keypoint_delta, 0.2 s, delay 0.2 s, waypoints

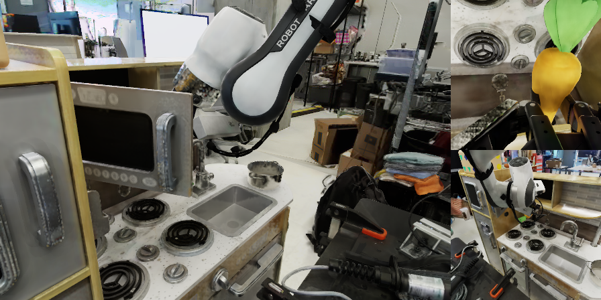R -152 242 569, -54 83 13, -50 -19 -85, 28. Camera 476, 2 36 93, 100 -4 0

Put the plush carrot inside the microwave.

R552443497456463503490482546
